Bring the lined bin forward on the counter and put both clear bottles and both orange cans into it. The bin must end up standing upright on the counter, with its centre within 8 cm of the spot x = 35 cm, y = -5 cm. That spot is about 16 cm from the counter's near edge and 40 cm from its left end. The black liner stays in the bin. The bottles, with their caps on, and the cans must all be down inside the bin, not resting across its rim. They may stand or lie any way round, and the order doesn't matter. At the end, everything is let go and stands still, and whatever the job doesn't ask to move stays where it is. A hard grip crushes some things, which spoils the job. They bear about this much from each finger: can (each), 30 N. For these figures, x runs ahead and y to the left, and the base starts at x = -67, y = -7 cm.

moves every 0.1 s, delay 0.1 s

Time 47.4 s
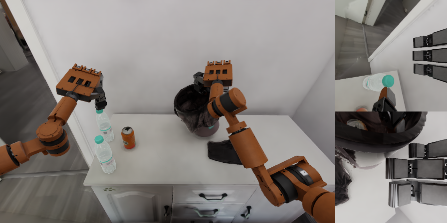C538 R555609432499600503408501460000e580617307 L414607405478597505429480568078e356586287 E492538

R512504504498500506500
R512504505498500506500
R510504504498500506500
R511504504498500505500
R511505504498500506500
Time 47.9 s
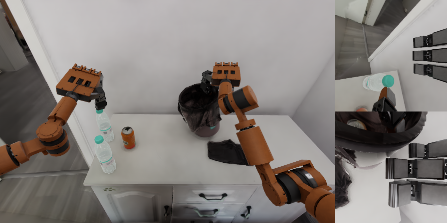C538 R561611434489599500409490460000e582617307 L414607405478597505429480568078e356586287 E492538

R511506504498500506500
R512506504498500506500
R512506504498500506500
R511505504499500505500
R510505504499500505500
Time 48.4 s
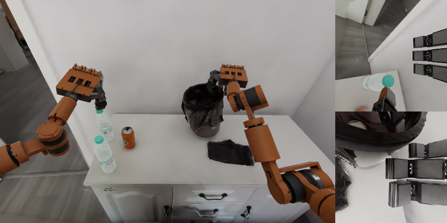C538 R567614436479598497410479461000e587617308 L414607405478597505429480568078e356586287 E492538

R511507504498500506500
R512508504497500506500
R511507504498500506500
R511507504498500506500e503500499
R510507503498499505500
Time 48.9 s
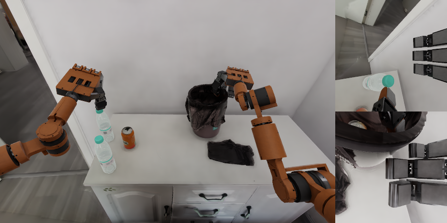C538 R573618438468595493413468462000e590617309 L414607405478597505429480568078e356586287 E492538

R508506503499500504500
R507505503499500504500
R499504500
R490501498
R486500497
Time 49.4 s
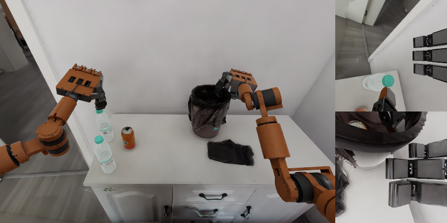C538 R575620438463593492415463462000e591617308 L414607405478597505429480568078e356586287 E492538

R485500497
R485500497
R486499497
R492499498
R492500497
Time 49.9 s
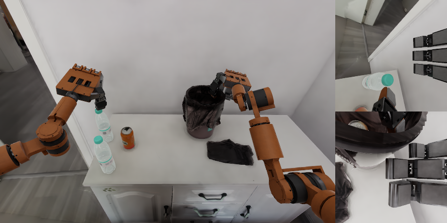C538 R567620437463593491415463462000e586617308 L414607405478597505429480568078e356586287 E492538

R489500494
R487500493
R487500493
R488500493
R488500493
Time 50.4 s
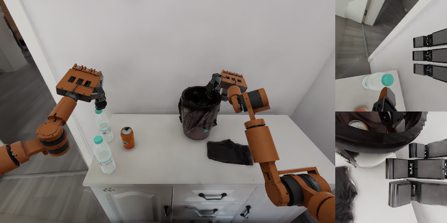C538 R562620434463593492415463462000e583618306 L414607405478597505429480568078e356586287 E492538

R491500495
R492500493
R490500491
R489500490
R490500489
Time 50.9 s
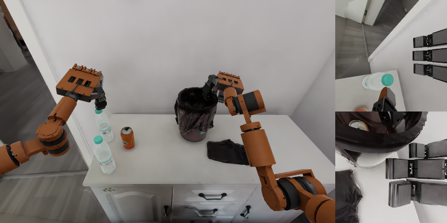C538 R556620430463593491415463462000e579619303 L414607405478597505429480568078e356586287 E492538

R490500489
R489500490e489503492
R489500490
R493500494
R495500494
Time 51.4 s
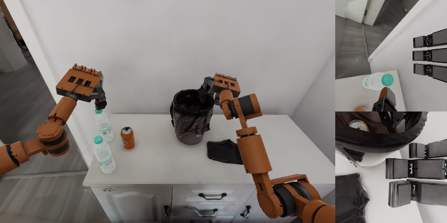C538 R551620425463593491415463462000e575621300 L414607405478597505429480568078e356586287 E492538

R493499491
R490500489
R490500489
R490500489
R491500490
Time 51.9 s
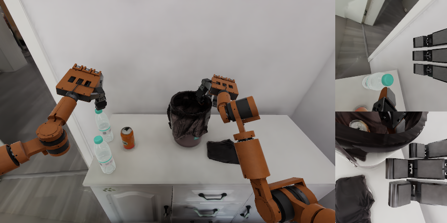C538 R547620420464593491415463462000e573623297 L414607405478597505429480568078e356586287 E492538

R491500490e503503498
R491500490e504503499
R491500490
R491499490
R491500489
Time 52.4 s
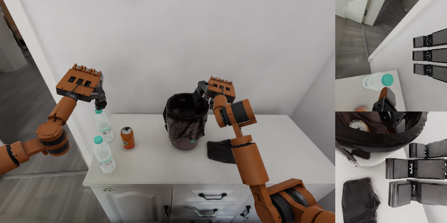C538 R542620415464593491415463462000e573624295 L414607405478597505429480568078e356586287 E492538

R490500489
R493500493e504501501
R494500493e506501502
R493500491
R491500490
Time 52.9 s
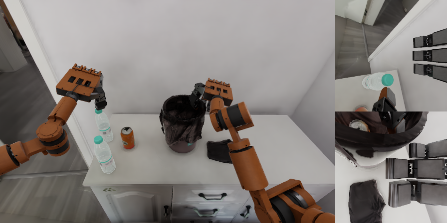C538 R538620410464593492415463462000e572625293 L414607405478597505429480568078e356586287 E492538

R490500489
R491500489
R491499490e504501502
R492499492e507501504
R494500493
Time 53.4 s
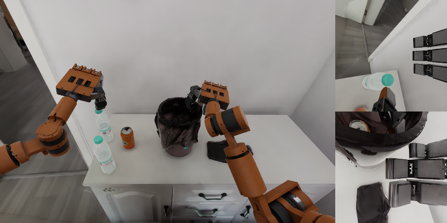C538 R533620405463593491415463462000e571626291 L414607405478597505429480568078e356586287 E492538

R495500493
R495500494
R495500494
R495500495e505500504
R495500495e507499506
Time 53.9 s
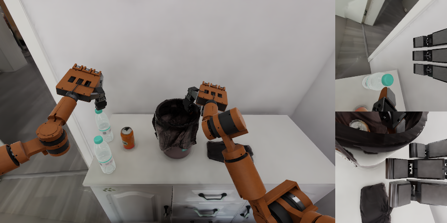C538 R530620402463593491415463462000e571626291 L414607405478597505429480568078e356586287 E492538

R497500496
R497500497
R497499497
R497499497
R497500497e506499505
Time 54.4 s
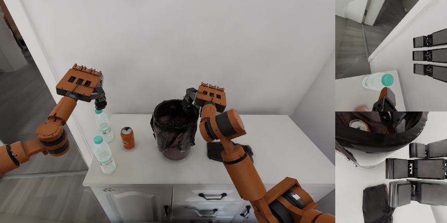C538 R529620400464593491415463462000e573626292 L414607405478597505429480568078e356586287 E492538

R498500497e507499506
R499500498
R499500498
R499500498
R498499498
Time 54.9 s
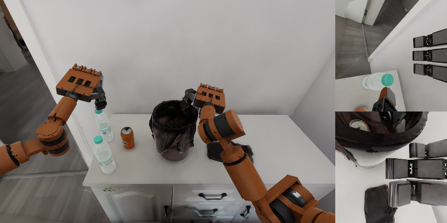C538 R528620399463593491415463462000e574626293 L414607405478597505429480568078e356586287 E492538

R498499498e504498505
R498499498e506498506
R499500499
R499500499
R498500498
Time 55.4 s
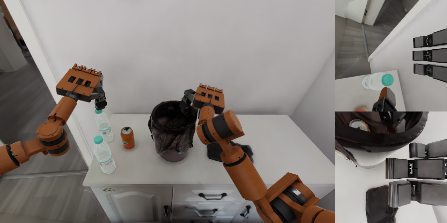C538 R527620398463593491415463462000e575626294 L414607405478597505429480568078e356586287 E492538

R498500498
R499500498
hold
R499499500500500500540e505498505
R500499500500500500540e505498505
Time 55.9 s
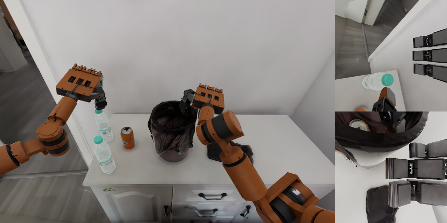C538 R526621397463593491415463462026e575626294 L414607405478597505429480568078e356586287 E492538

R501500500500500500538
R500500500500500500521
R499499500500500500506
hold
hold
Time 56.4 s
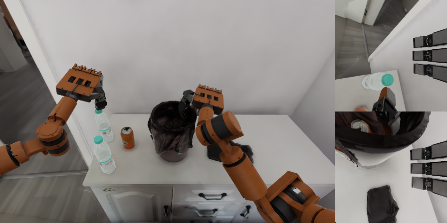C538 R526621397464593491415463462064e575625296 L414607405478597505429480568078e356586287 E492538

hold
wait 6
R500479501e494492508
R500440500e482476523
R499432498e480471525
R498465498e490485512
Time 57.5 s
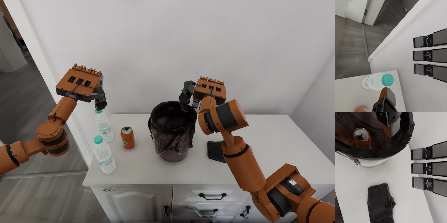C538 R527601397464593492415463462063e572621300 L414607405478597505429480568078e356586287 E492538

R499492499
hold
hold
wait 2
R528484503500505499500e505495507
R588451502501516499500e517485523
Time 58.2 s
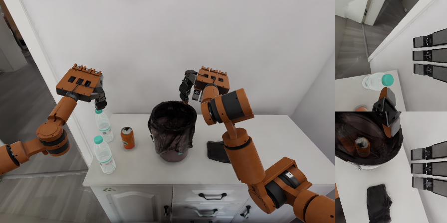C538 R530599397464593490414463464063e571615305 L414607404478597505429480568078e356586287 E492538

R630431491501523501500e527476533
R606445485501519502500e524479527
R545477490500508502500e511489512
R508495498
hold
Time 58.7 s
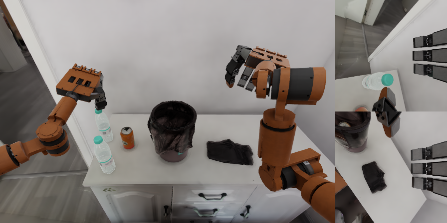C538 R569577393462593501408463486063e579609314 L414607405478597505430480568078e356586287 E492538

hold
hold
L499511500e500505498
L499533498e502516494
L499538496e502518492
L499521497e501510495
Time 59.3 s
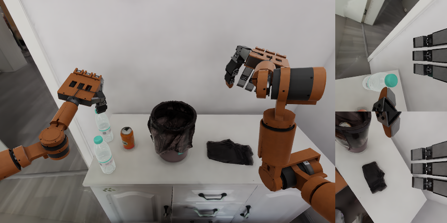C538 R569578393462593501408463485063e579609314 L413618404478597505429480568078e356589286 E492538

L500504499
L500499500
hold
hold
L500500500500500500460
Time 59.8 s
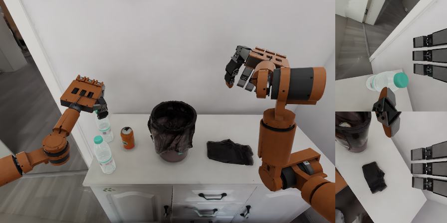C538 R569578393462593501408463485063e579609314 L413619403477597505430480568078e356591285 E492538

L500500500500500500460
L500500500500500500496
L500500500500500500487
hold
hold
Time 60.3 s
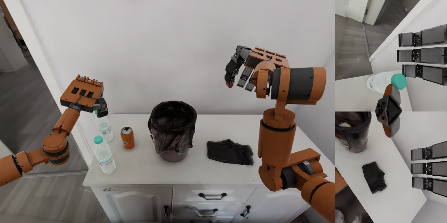C538 R569578393462593501408463485063e579609314 L413619403477597505430480568026e357591285 E492538

hold
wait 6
L511483507503501497500e505500504
L538440521511504490500e520499513
L561394530519507483500e537498522
L566374526521508480500e545496525
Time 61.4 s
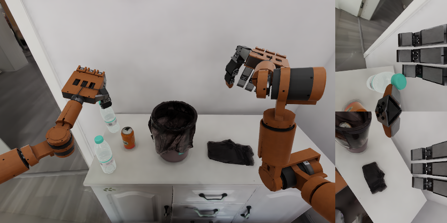C538 R569578393462593501408463485063e579609314 L427596411492598520430480569027e364590289 E492538

L554385515518507481500e543494522
L533422506512504487500e530494514
L512469502505501495500e513497506
L502495501
hold
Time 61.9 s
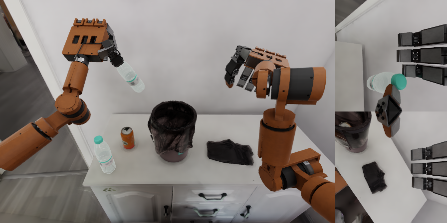C538 R569578393462593501408463485063e579609314 L444560415513591538431481570027e377588296 E492538

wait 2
L534485481505510505500e496495501
L605466429514532515500e489483502
L583475440511525512500e491486502
L585492417511528516500e490484502
L580503410510529518500e488483501
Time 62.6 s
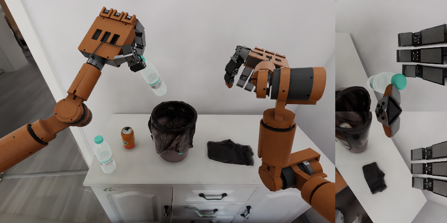C538 R570578393462593501408463486063e579609314 L476553390512587548466458584027e375584297 E492538

L548504443505518511500e494489501
L506501491501502503500
hold
hold
hold
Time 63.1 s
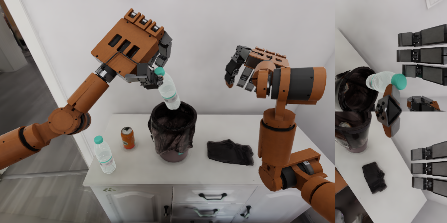C538 R569578393462593501408463485063e579609314 L491554374512586549485453587027e373580297 E492538

hold
L503507503e503502500
L511526512496501502500e510503503
L521550520492501505500e519503505
L527569524490501508500e526503507
L528581525489501510500e530503507
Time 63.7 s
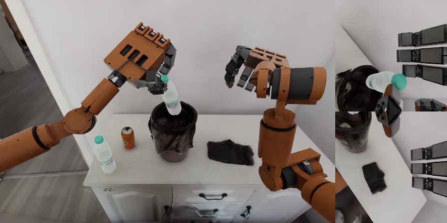C538 R569578393462593501408463485063e579609314 L497571382507591541488460591027e379581299 E492538

L524584522489501511500e531503506
L516577519491500511500e528503504
L510563513493500509500e523502503
L505538507496500506500e515501501
L502514503499500503500e506500500
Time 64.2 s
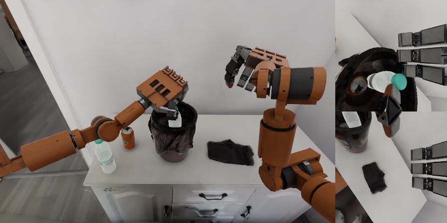C538 R569578393462593501408463485063e579609314 L505608390492596525495475597027e391582301 E492538

L501502500
hold
hold
hold
hold
L500500500500500500532
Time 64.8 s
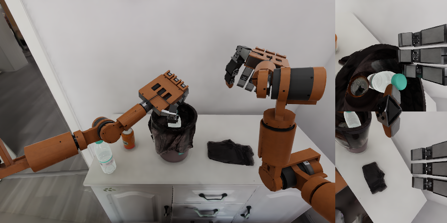C538 R569578393462593501408463485063e579609314 L505609390491596525495475597027e392583301 E492538

L500501500500500500532
L500500500500500500509
hold
hold
hold
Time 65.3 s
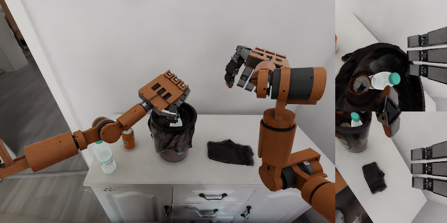C538 R569578393462593501408463485063e579609314 L505609390491596525495474597058e392583301 E492538

hold
hold
hold
hold
hold
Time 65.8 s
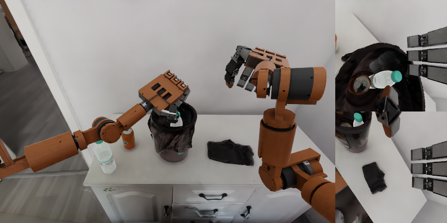C538 R569578393462593501408463485063e579609314 L505609390491596525495474597058e392583301 E492538

hold
hold
hold
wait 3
L500498500501499499500e500502499
L500491498503499498500e498504498
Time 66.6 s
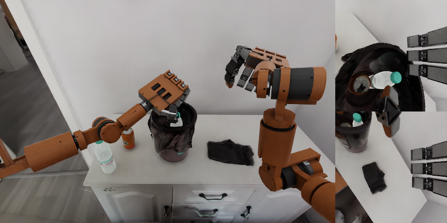C538 R569578393462593501408463485063e579609314 L505608390491596526494474596058e391583301 E492538

L500482495505499495500e495505498
L497476494507497493500e492506497
L492470493509495492500e491508496
L486466491509493490500e488510495
L478466490508490490500e487511493
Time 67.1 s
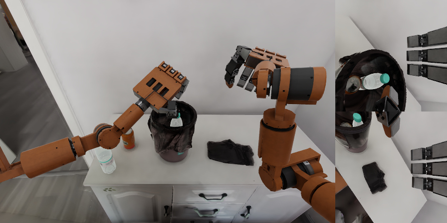C538 R569578393462593501408463485063e579609314 L503593387501592540483461591058e388587299 E492538

L468469490506487489500e486512492
L458475490504484489500e485513491
L449484490501482491500e484513490
L443494488498480493500e484513490
L437506485494479495500e484513489
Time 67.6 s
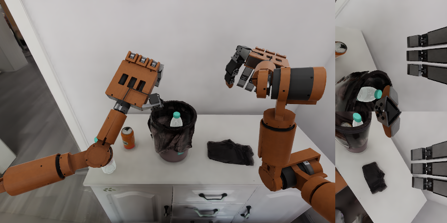C538 R569578393462593501408463485063e579609314 L479581382501588547451460577058e380593295 E492538

L436516481491480496500e484512489
L436526478488480499500e485511489
L439532474485481502500e487510489
L444535471484484503500e487509489
L450535469484486504500e488508490
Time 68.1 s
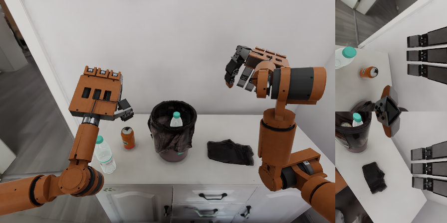C538 R569578393462593501408463485063e579609314 L446594369487596524426475562058e373598289 E492538

L457532469485488505500e490507491
L467527473488492505500e492505493
L476520479491495504500e493503494
L486511487494497502500e497502497
L495504495e500501499
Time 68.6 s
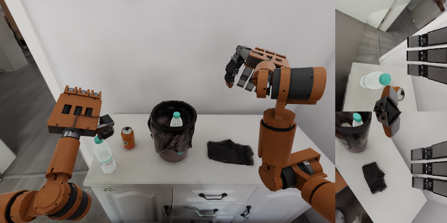C538 R569578393462593501408463485063e579609314 L430607357477597502419480555058e369601286 E492538

hold
hold
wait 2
L501512500e500504497
L501533500e498511490
L501537499e498512489
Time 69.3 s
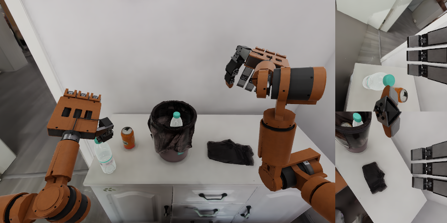C538 R569578393462593501408463485063e579609314 L430613357478597502419480555058e369602285 E492538

L500521498e499507494
L500504500
hold
hold
hold
L500500500500500500469
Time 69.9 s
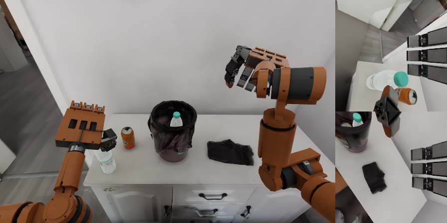C538 R569578393462593501408463485063e579609314 L430619356476597500419480556058e368605282 E492538

L500500500500500500469
hold
hold
hold
hold
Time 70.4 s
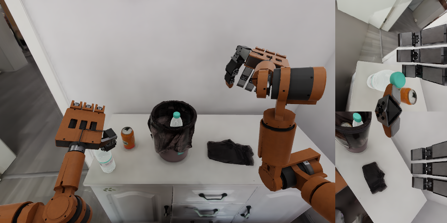C538 R569578393462593501408463485063e579609314 L430619356476597501419480556027e368604283 E492538

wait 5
L501492503e502497503
L503473512e505488512
L508449521500501498500e510476522
L515427524501503496500e513466528
L520414520501506497500e516458530
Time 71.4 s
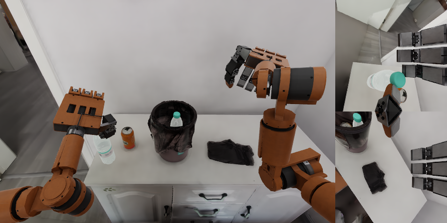C538 R569578393462593501408463485063e579609314 L432601363478598501419482556027e371596289 E492538

L525409511502509498500e516454528
L527414502503510498500e515456523
L523430497503510499500e513463516
L516457496502507500500e508477509
L506484498e503490504
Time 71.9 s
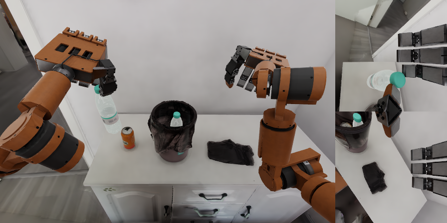C538 R569578393462593501408463485063e579609314 L444561366481598509429480567027e378578300 E492538

L501497499
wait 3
L503499501501501500500e501500500
L510496505502503499500e501501500
L519491508504506497500e501502500
L528488511506510496500e501504499
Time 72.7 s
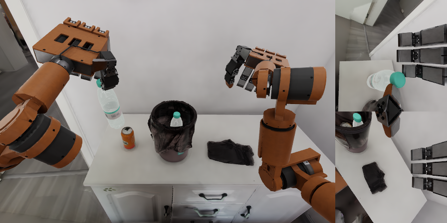C538 R569578393462593501408463485063e579609314 L448559367483598512432480570027e378577300 E492538

L535486511507513496500e501505499
L540485511507514496500e501505499
L543485508508516497500e502505499
L546487504508518497500e501507498
L546490500507519497500e501507498
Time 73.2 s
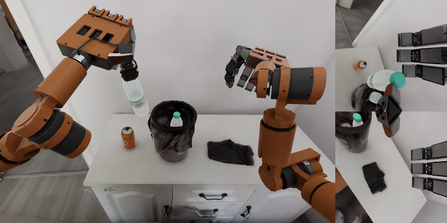C538 R569578393462593501408463485063e579609314 L470552371496596528453473584027e379580300 E492538

L544493497506519498500e501506498
L541496493505518499500e502506499
L537500490504517500500e502505499
L531503489502515501500e502505499
L524504490502512501500e502504499
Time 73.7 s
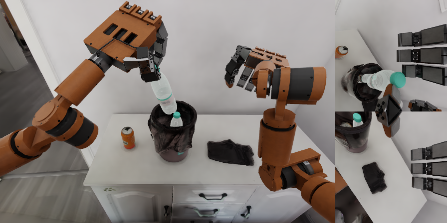C538 R569578393462593501408463485063e579609314 L491551367509593535481468593027e379583299 E492538

L518503491501509500500e501503499
L510503495501505501500e500502500
L504501498e500501500
hold
hold
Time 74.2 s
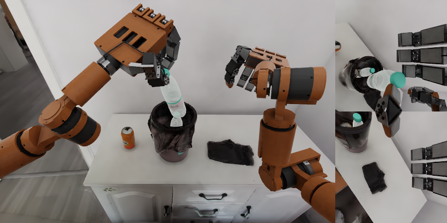C538 R569578393462593501408463485063e579609314 L496552365511593535489466593027e380584299 E492538

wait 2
L502507504499500501500e502502500
L509527514495500503500e509505500
L518552524492500506500e518509501
L524572528489500509500e526512500
L526584525488500510500e530513499
